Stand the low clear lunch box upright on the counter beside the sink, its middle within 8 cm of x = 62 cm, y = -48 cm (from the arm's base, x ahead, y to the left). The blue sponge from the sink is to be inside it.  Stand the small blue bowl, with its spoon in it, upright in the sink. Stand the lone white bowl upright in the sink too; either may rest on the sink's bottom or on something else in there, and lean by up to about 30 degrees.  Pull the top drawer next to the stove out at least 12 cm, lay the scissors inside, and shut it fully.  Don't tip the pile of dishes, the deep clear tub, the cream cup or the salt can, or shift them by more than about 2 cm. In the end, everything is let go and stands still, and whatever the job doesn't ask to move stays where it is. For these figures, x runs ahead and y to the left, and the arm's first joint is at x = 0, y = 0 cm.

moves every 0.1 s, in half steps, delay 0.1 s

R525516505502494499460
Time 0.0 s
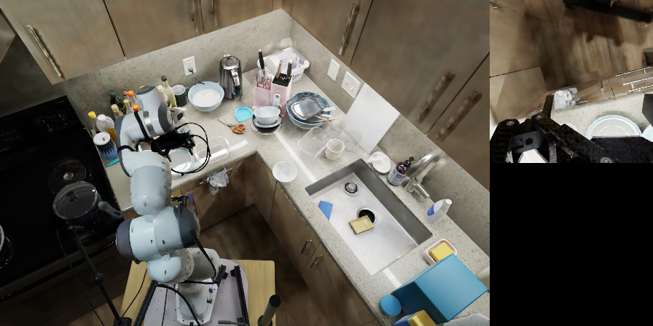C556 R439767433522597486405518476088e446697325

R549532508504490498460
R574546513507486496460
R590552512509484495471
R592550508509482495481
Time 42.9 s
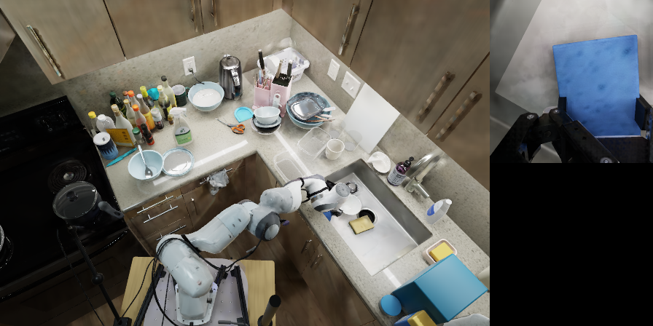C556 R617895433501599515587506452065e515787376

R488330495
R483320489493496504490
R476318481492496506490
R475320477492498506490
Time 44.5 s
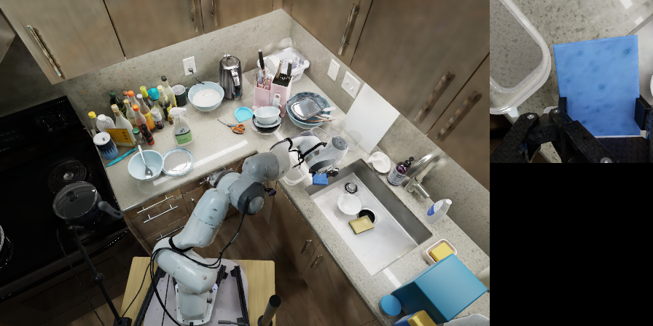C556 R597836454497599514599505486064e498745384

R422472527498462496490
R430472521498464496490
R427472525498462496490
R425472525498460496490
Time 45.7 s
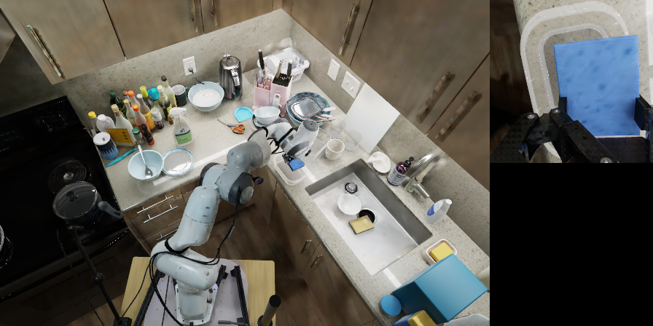C556 R568836477493599513593502536064e487740389

R491550487497488495490
R502550483497492495490
R506544481498494496490
R507530483
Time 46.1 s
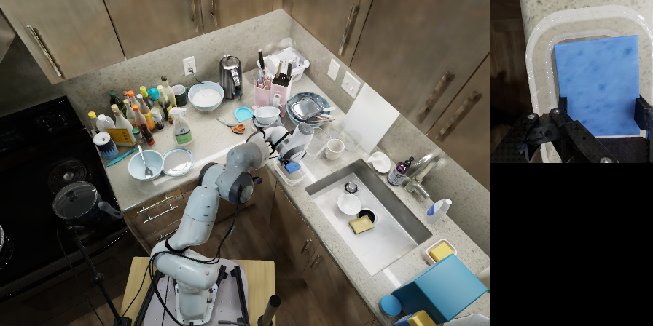C556 R564846478493599512591501542064e486742391

R506520486
R505510488
R506506490
R506506490
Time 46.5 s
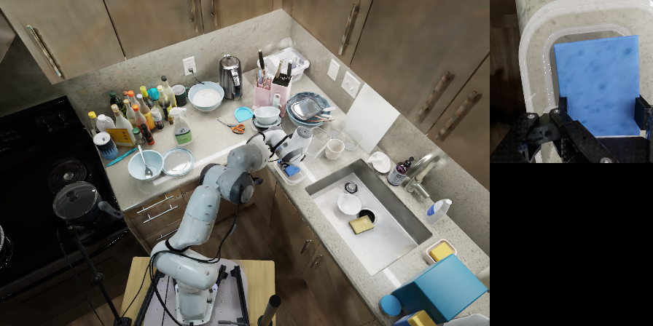C556 R564851477494599511590501543064e487745392

R506506490
R506508490
R506504490
R506498490
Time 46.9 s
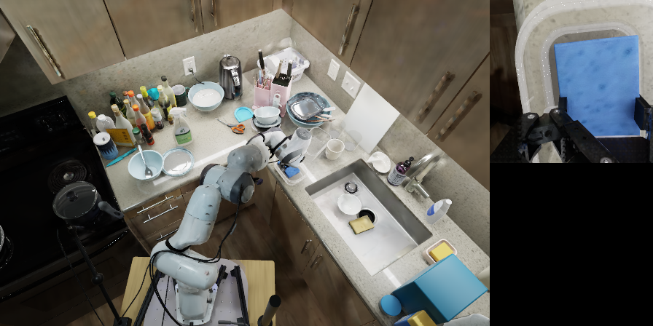C556 R564854477494599511590501543064e487746392

R507492492
R507488492
R505486493
R505486493
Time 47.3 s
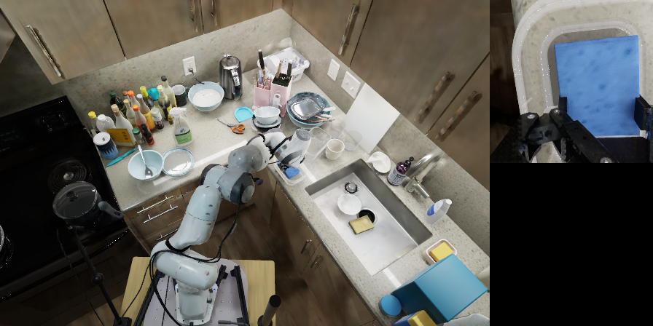C556 R564855477494599511590501543064e487747392

R501488493
R497488495
R494492497
R494494497
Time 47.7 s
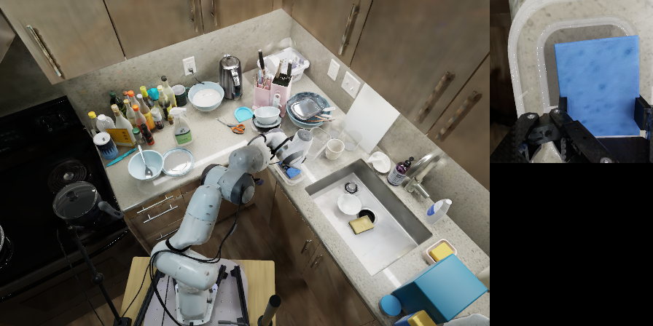C556 R566854476494599512590500544064e488746392

R494498497
R494502497
R496502497
hold
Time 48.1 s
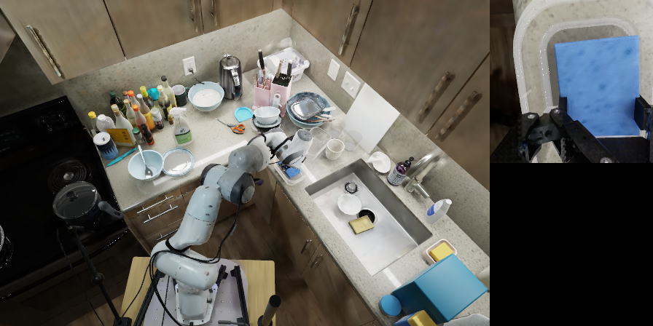C556 R565853476494599512590500544064e487745392

hold
hold
hold
R500498500499500498516
R500498500499500498516
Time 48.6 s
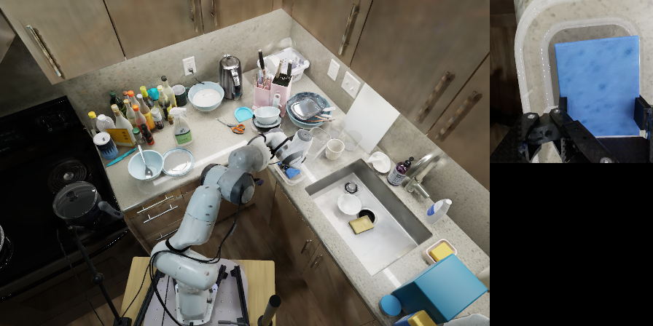C556 R565854476493599512590501544064e487745392

R501466497499500498516
R503436496497500499509
R498402488497500499460
R492382480496500500460
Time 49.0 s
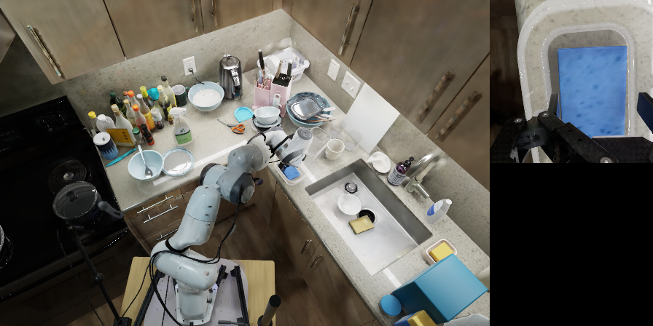C556 R565849477494599514590500544078e487743391

R460386462496498502460
R429402447497494504467
R405444439499484507477
R395476437504474512487
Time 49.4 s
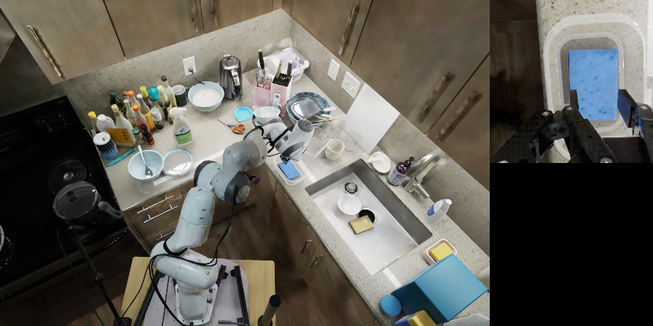C556 R560832476492599515589500546040e483732386

R407498443506472511500
R412510449510470511500
R412512458513468511500
R422510467515470510500
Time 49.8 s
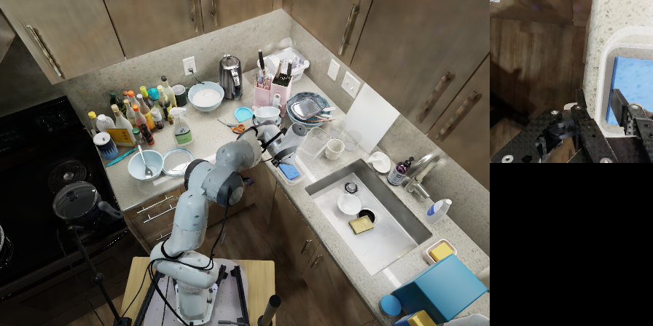C556 R546831468484597516580504559032e477722380

R420506467515470512500
R420504467517468511500
R430502469516472510500
R430502469517470511500
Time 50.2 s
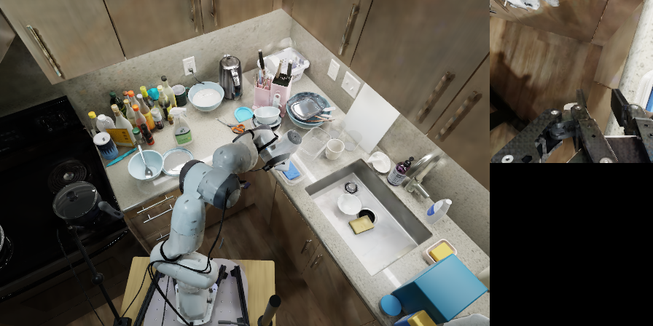C556 R532833464474595518568505573032e475717375

R427502468517470511500
R435502471517472511500
R431502471517472511500
R427502468520470512500
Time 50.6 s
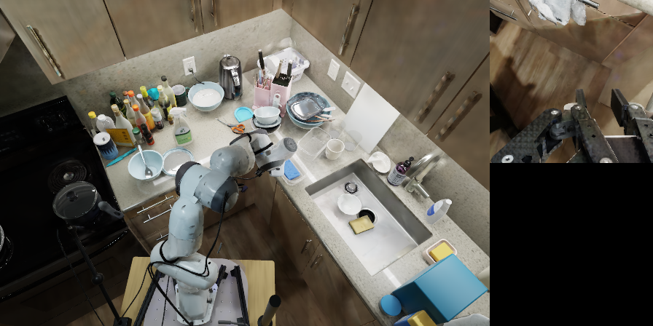C556 R521834460466592520557503582032e473714371

R433500472517474511500
R430500469520474512500
R425500469523474510500
R432498473523476510500
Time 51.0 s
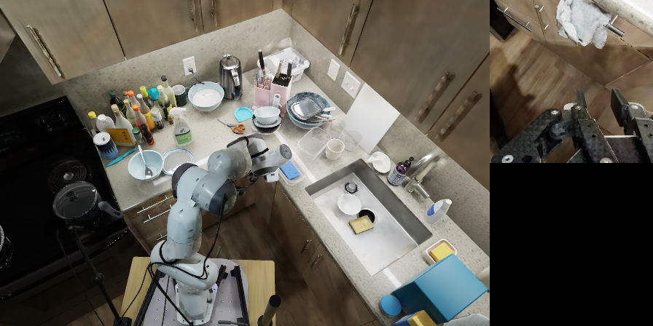C556 R509836456457588522543499590032e471711367

R431498471523476510500
R431498471526474511500
R437498474523476510500
R433500472523476510500
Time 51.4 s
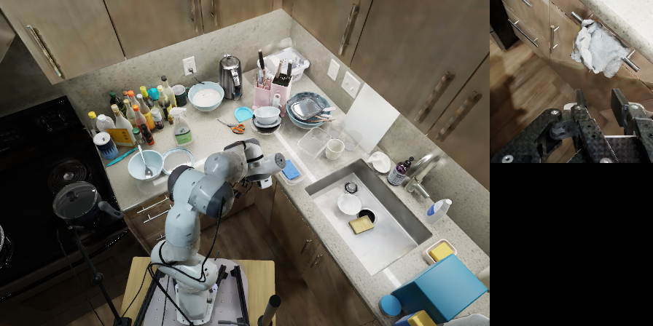C556 R495837451448582525528488595032e469708363

R427500473526476511500
R433498476524478512500
R432502477526478511500
R430504478529476512500
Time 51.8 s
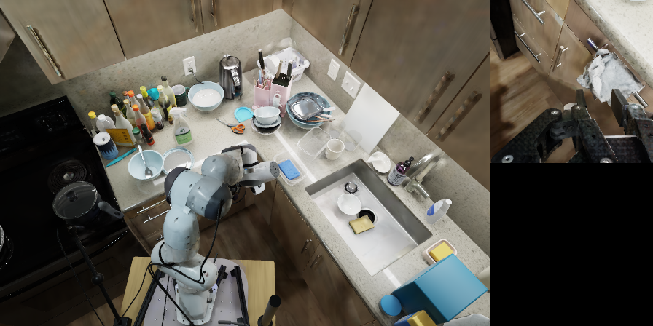C556 R482839447441576527515478596032e468707361

R438506481526480511500
R436512481528480510500
R434516485531480511500
R441514490528482510500
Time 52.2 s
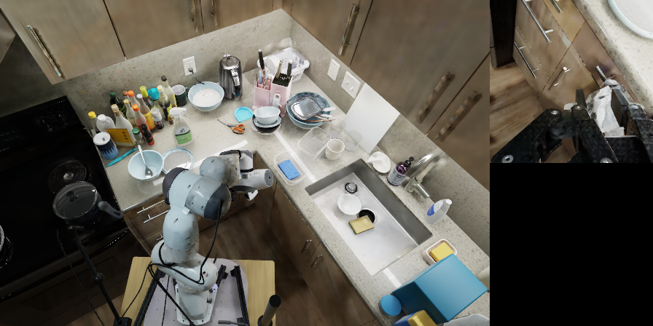C556 R470841443433569529504465594032e467706361

R439522491531482511500
R439530496533482512500
R445534499531486511500
R444544500532486513500
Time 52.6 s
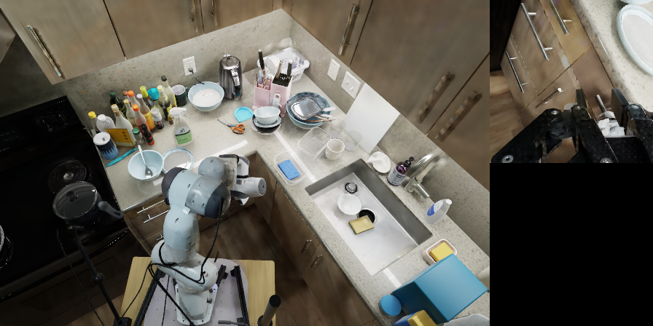C556 R458844440427561531496451587032e467707362

R441550504533486512500
R447548507532488513500
R446552508533488512500
R444554509536486513500
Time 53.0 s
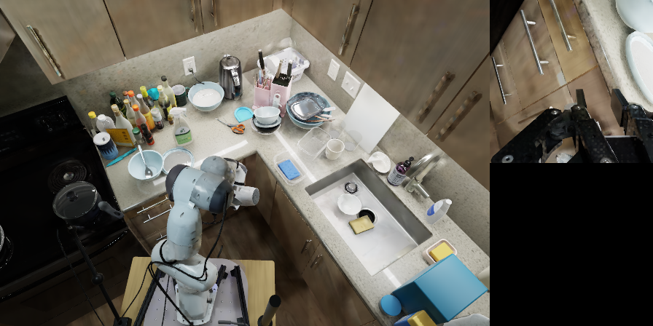C556 R447851437422553534491437577032e469710368

R449550511533488512500
R447554510533488512500
R444556514534488514500
R448552518533490512500
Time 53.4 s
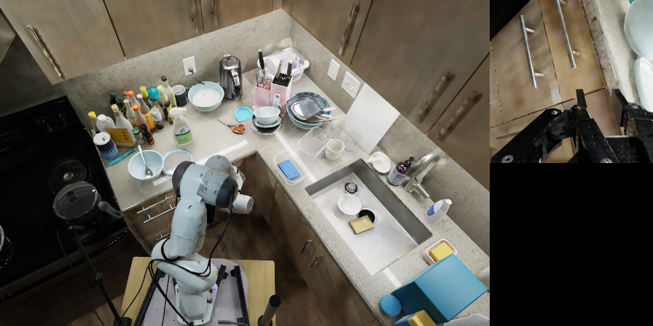C556 R436857435417544535487425565032e472716375

R448556521534490514500
R444560522537488515500
R449556524534490514500
R447562523534490514500e534602570
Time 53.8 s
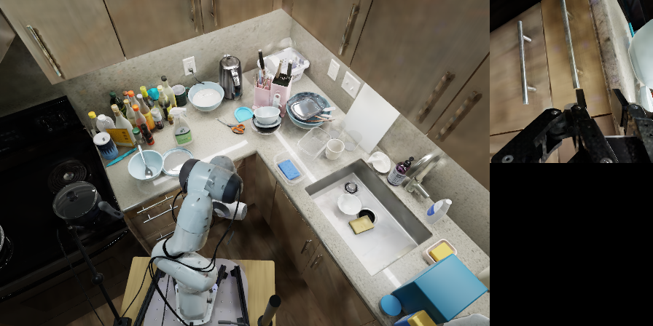C556 R427862433413536534486416552032e475723382

R441564522535490515500e530610570
R446562522534490514500
R439566521533488512500
R432570522533488512500
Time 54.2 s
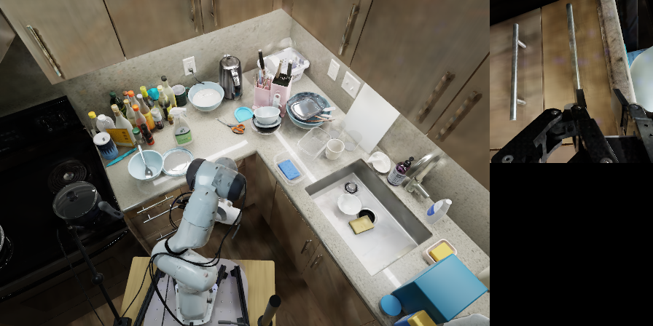C556 R416869432408524532487407533032e479736390

R447558523525492509500
R446554526521494509500
R448548530517496507500
R446538535513498507500
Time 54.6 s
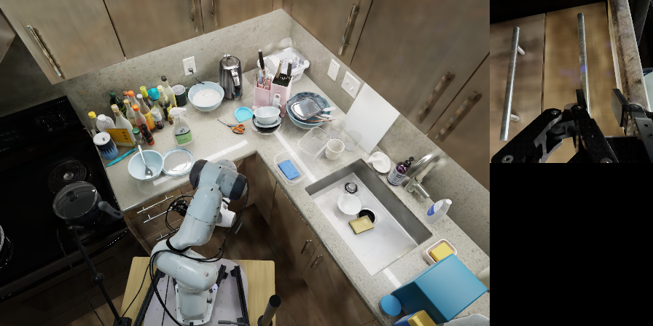C556 R406875431406517529489403520032e479746396

R443534539507500505500
R443530539
R451528537
R461528534
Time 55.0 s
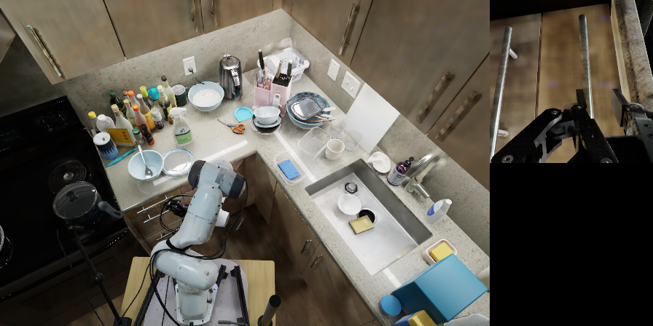C556 R397877434405513529492402516032e477751399

R471530531
R479530529
R483530527
R484530526
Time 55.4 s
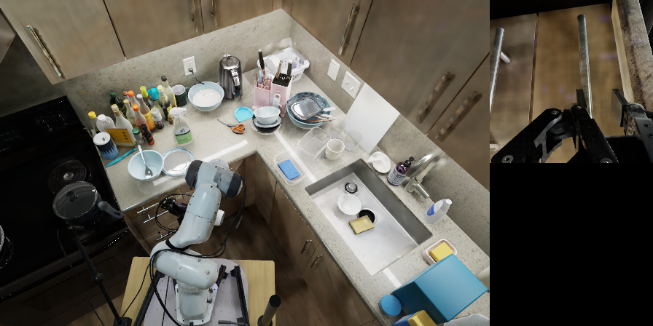C556 R392877435405512529492401515032e475752401

R486530525
R488530524
R490530523
R492528524
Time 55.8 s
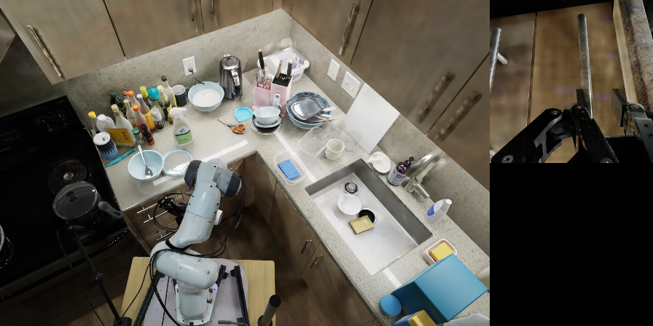C556 R389877436405512529492401515032e474753401

R496528522
R499528521
R501526520
R501526520
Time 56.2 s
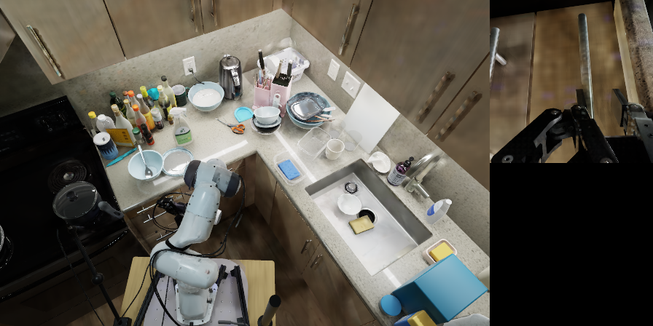C556 R388878437405512529492401515032e473754402

R502522517499502498469
R499516512500500500469
R499510507500500500473
R501504502500500500483
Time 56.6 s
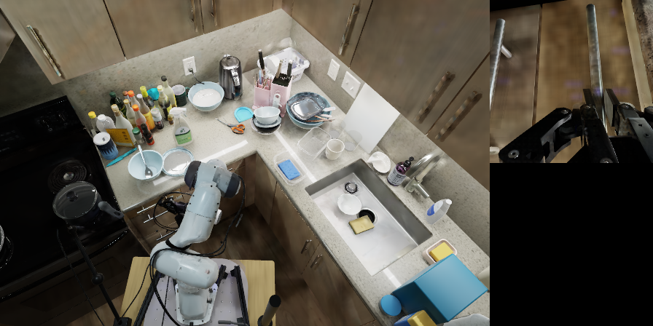C556 R388880439405512530492401515015e473756402

R502506499499500498488
R502506499499500498488
R502506499499500498488
R502506499
R502506499
R502506499
R502506499
R502506499
R505504493490498494490
R508502485481498490490
R514502475467498481490
R518500466458498475490
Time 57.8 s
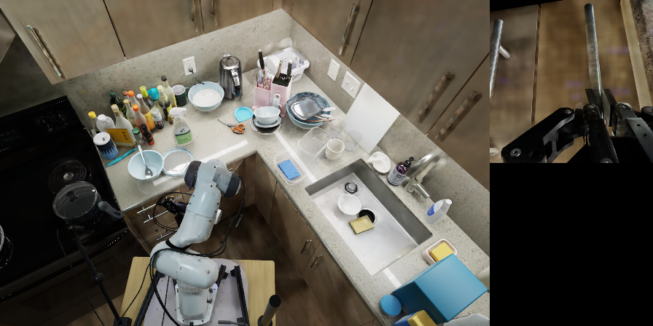C556 R388880439405513530492402517013e472755402

R524500456449496468490
R529502447446496465490
R535502437443496464490
R539502428443496464490
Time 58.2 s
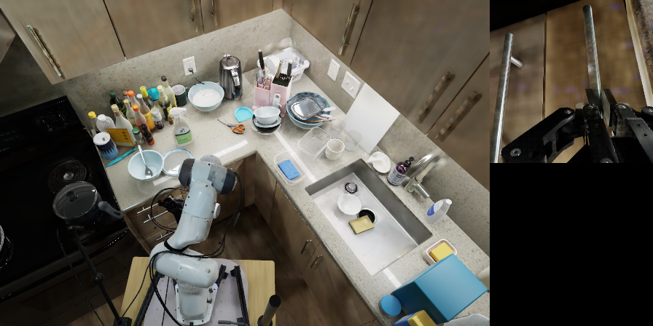C556 R388880439407528525482408536013e468747400

R543502419443498464490
R547502412443496464490
R553502402444494466490
R558502395442494467490
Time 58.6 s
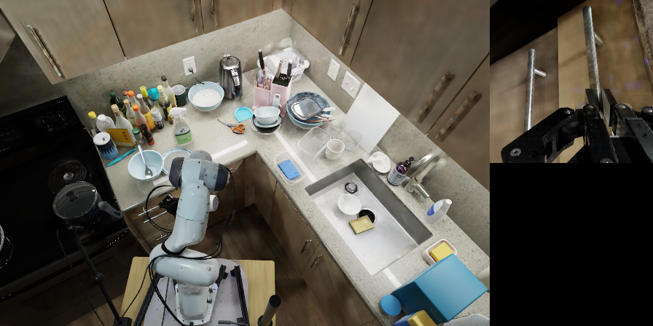C556 R391880434412545516471423556012e462737396

R563502383442494467490
R569504374443494469490
R575504364453496470490
R579504357464498474490
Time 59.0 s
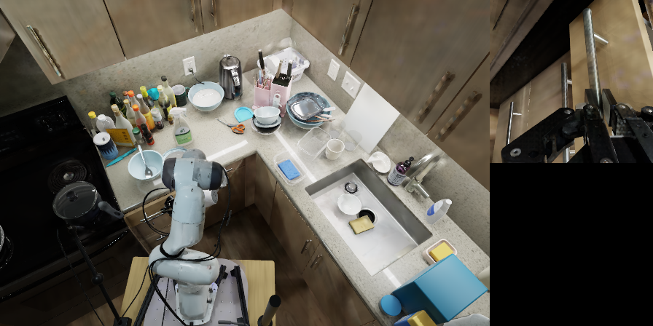C556 R396880426418557502462442572012e458730392

R573504367472498476490
R575504364477500478490
R575504364483500480490
R569504374485500481490
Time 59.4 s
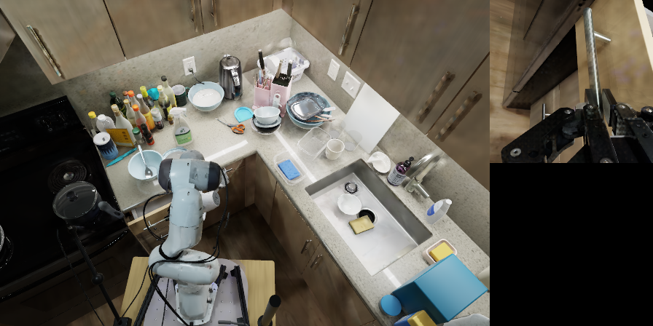C556 R402880414422562497458451577012e457725389

R568504376487500484490
R563504383491500487490
R559504392493500490490
R553504402494500492490
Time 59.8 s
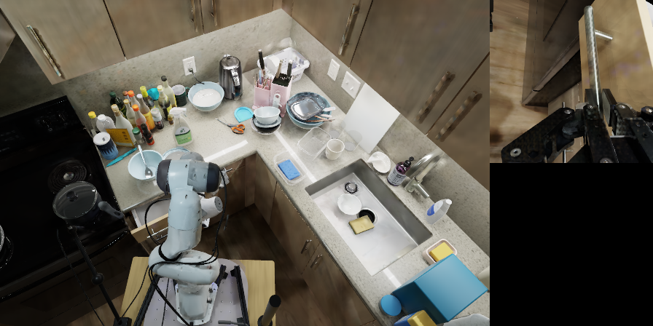C556 R408880404425566495457456579012e457722385

R546504415495500494490
R541504422495500494490
R537504429495500494490
R535504434495500494490
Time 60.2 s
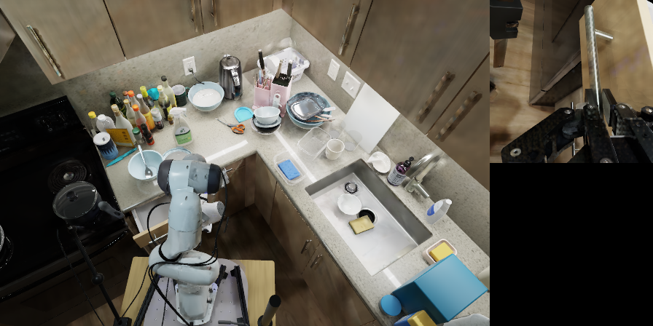C556 R412880398425566495456457579012e458720384

R534504435495500494490
R534504435495500496490
R534504435495500496490
R533504438495500496490
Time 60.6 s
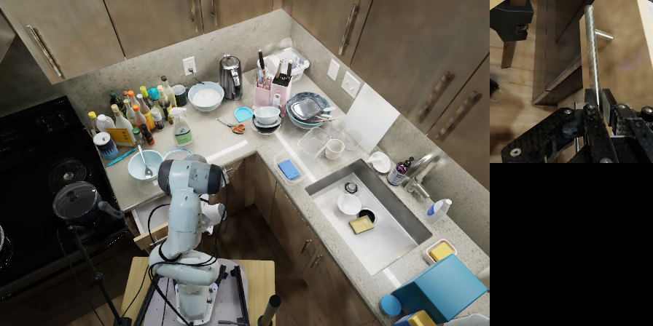C556 R413880395426567495456457579012e459720383

R529504444495500496490
R526504450495500496490
R523504454495500496490
R522504455495500496490
